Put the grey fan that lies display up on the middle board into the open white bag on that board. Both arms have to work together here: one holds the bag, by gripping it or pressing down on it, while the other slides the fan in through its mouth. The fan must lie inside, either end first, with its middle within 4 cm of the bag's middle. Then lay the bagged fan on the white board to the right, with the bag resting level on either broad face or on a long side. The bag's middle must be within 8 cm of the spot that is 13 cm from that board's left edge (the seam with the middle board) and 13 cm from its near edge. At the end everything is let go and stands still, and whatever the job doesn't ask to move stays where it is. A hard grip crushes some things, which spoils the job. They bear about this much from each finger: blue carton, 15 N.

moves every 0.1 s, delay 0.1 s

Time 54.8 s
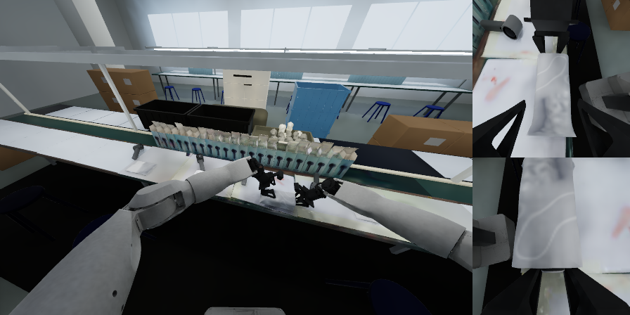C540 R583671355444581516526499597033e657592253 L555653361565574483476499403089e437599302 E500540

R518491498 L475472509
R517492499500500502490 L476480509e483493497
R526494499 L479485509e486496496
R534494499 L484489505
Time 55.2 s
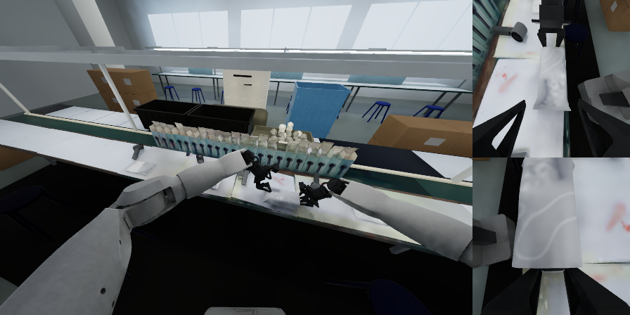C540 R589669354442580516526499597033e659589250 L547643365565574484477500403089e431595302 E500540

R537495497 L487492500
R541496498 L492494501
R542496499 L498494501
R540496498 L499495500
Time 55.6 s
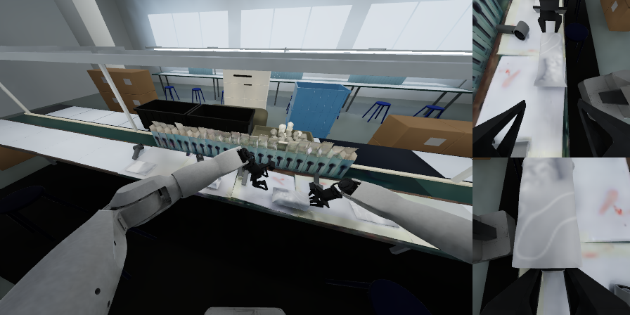C540 R602668353442580516526500597033e662587247 L544642365565574484477499403089e428595301 E500540

R526496498 L500495500
R526495498 L500495500
R531495498 L500495500
R538496498e503498491 L500496501
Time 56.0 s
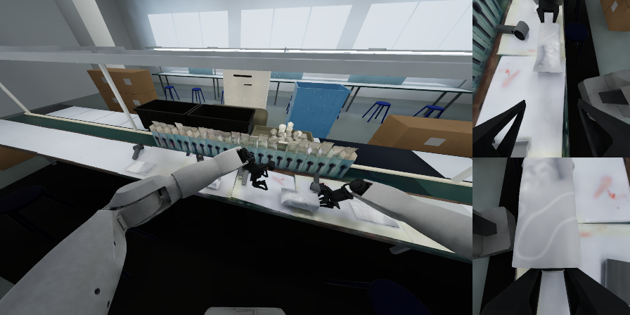C540 R614668352442580516526500597033e664584244 L544642365565574484476499403089e428595301 E500540

R529496499e502499492 L500496501
R529498497 L500497501
R531502492 L500497500
R537499495 L500498500
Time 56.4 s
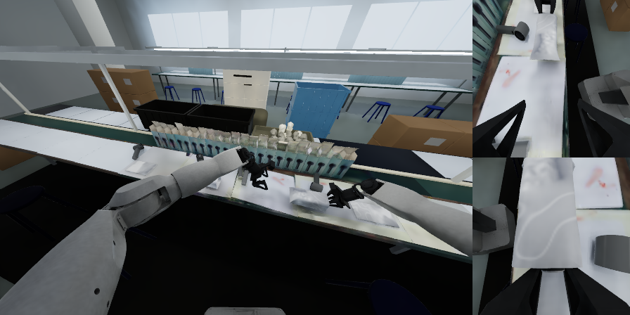C540 R626667351442580516526500597033e665584242 L544642365565574484476500403089e428594301 E500540

R527497499 L500498500
R529496498 L500498500
R530496498 L500498500
R533496499 L500498500
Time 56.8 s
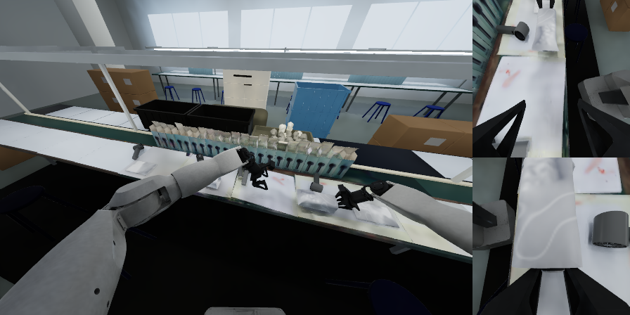C540 R637668350442580515526500597033e665583241 L544641365565574484476500403089e428594301 E500540

R524496500 L500498500
R517499501 L500498500
R512501501501500500490 L500498500
R513503501 L500498500
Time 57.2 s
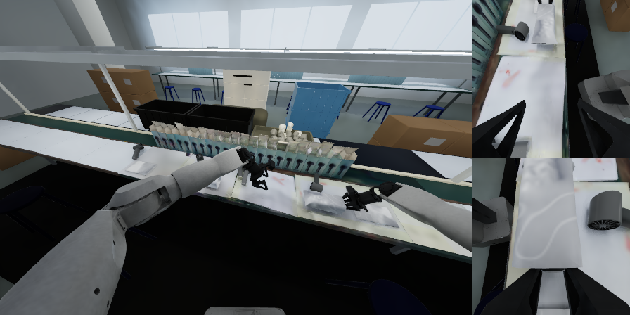C540 R647669349442580516526500596033e665583241 L544641365565574484476500403089e428594301 E500540

R510503500 L500498500
R504505500499500499490 L500498500
R500506500 L500498500
R498505500 L500498500
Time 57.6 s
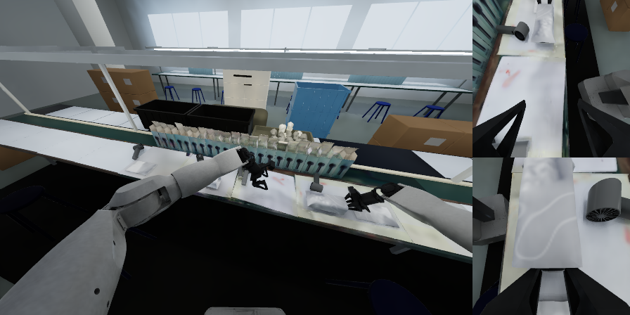C540 R650671349444581516527500596033e664584242 L544641365565574484476500403089e428594301 E500540

R497504501 L500498500
R500503500 L500498500
R500502500 L500498500
R500501500 L500498500
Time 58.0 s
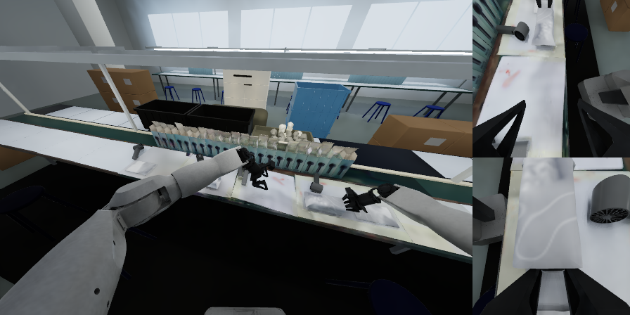C540 R648673349443581515526500597033e664585243 L544641365565574484476500403089e428594301 E500540

L500497500
L500498500
L500498500
L500498500
L500498500
L500498500
L500498500
L500498500
L500498500
L500498500
L500498500
R500498500 L500498500
L500498500
R499498500500500499514 L500498500
R499498500500500499513 L500498500
R500498500500500500512 L500498500
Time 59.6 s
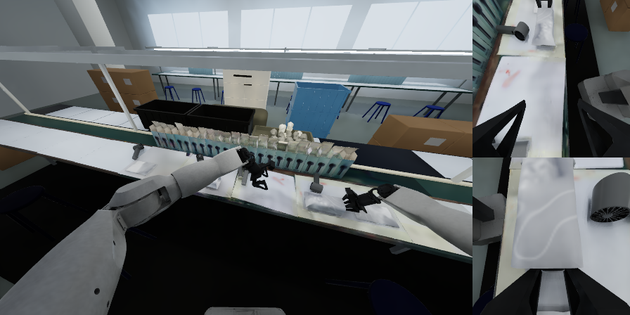C540 R648674350443581516526500596037e663586243 L544641365565574484476499403089e428594301 E500540

L500498500
L500498500
L500498500
L500498500
R507496498 L500498500
R514493496 L500498500
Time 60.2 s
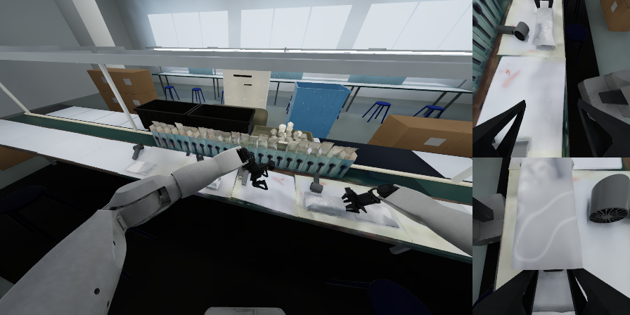C540 R648674350443581516526500596044e664585243 L544641365565574484476499403089e428594301 E500540

R520482495500500500506 L500497500
R522472495500501500506 L500498500
R522459497501501499513
R521452497501501499511 L500498500
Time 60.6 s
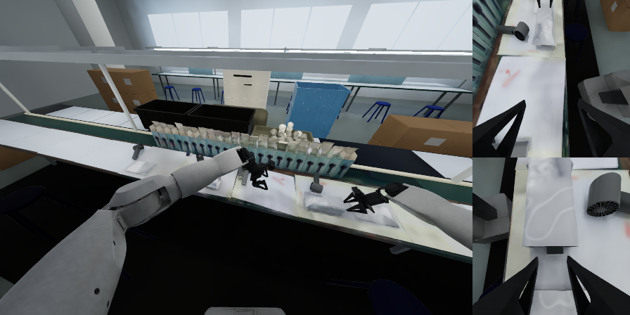C540 R655668347443581515526501597050e665583241 L544641365565574484476499403089e428594301 E500540

R515460498501500500510 L500498500
R511471499501500500505 L500497500
R505486499 L500498500
R499495500 L500498500
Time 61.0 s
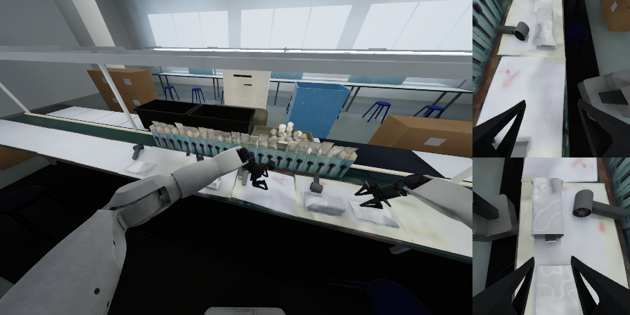C540 R661653347444581517527498596061e668576238 L544641365565574484476499403089e428594301 E500540

R497499500 L500498500
R497499499 L500498500
R498499499 L500498500
L500498500
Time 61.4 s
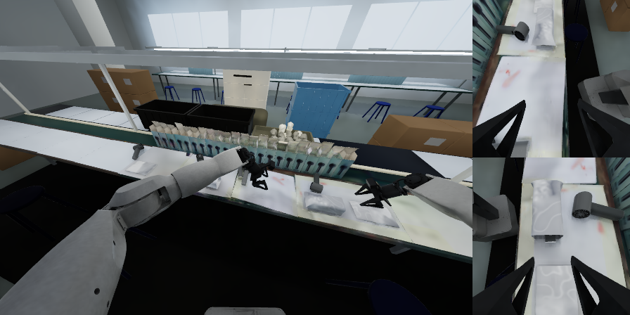C540 R661653347444581517526498596061e668576237 L544641365565574484476499403089e428594301 E500540

L500498500
L500498500
L500498500
L500498500
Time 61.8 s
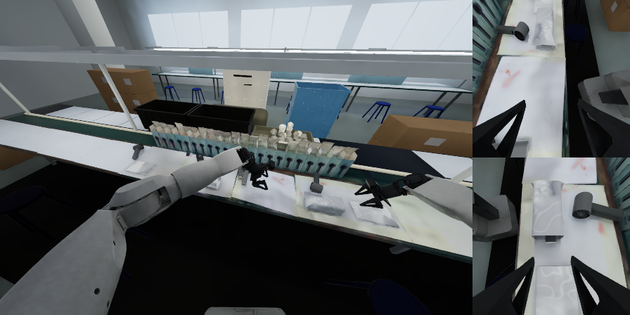C540 R661653347444581517526498596061e668576237 L544641365565574484476499403089e428594301 E500540

L500498500
L500498500
R500498500 L500498500
R500498500 L500498500
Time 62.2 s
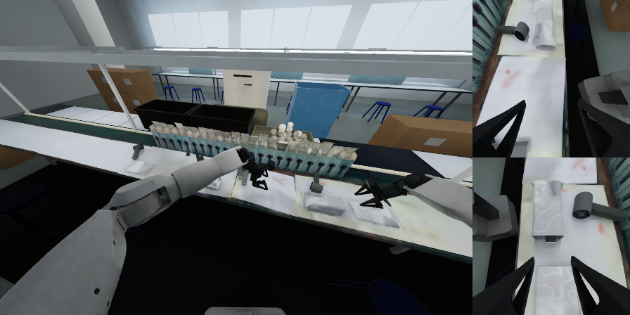C540 R661653347444581517526499596061e668576237 L544641365565574484476499403089e428594301 E500540

L500498500
R500498500 L500498500
R499498500 L500498500
R500498500 L500498500
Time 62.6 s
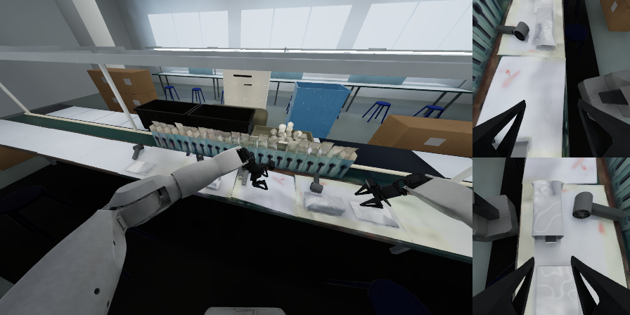C540 R661653347444581517526499596061e668576237 L544641365565574484476499403089e428594301 E500540

R500498500 L500498500
R500498500 L500498500
R500498500 L500498500
R500498500 L500498500
R500498500 L500498500
done
